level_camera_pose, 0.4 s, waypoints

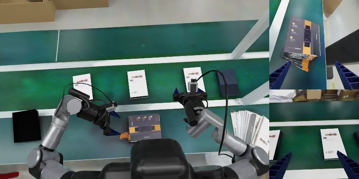R 261 1076 386, -4 58 82, 100 0 5, 103. L -94 1104 197, 77 60 -21, 8 -43 -90, 103. Camera 1281, -1 94 33, 100 1 0
R565769347496558582600500505103 L477776299577560479508457410103

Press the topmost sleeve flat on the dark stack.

done
